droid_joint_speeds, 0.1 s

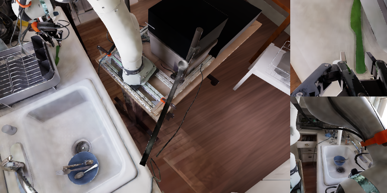R joints -36 18 -33 -127 32 129 41, 221 -460 58, 17 21 -96, 74 -67 -1, 38. Camera 358 475 918, -30 -31 -90, -72 70 0

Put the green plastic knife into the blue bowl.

[0.01, -0.03, -0.01, -0.02, -0.01, 0.02, 0.03, 0.57]
